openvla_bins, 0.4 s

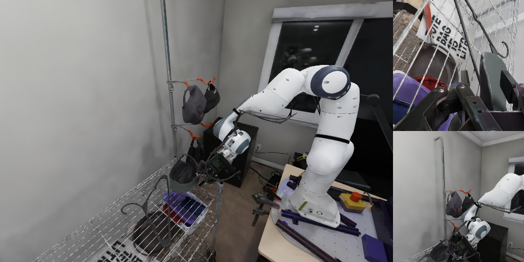R 8 258 815, -73 68 -9, -65 -73 -21, 41. Camera 752, 0 -86 -51

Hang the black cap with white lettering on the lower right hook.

155 61 150 160 129 132 117
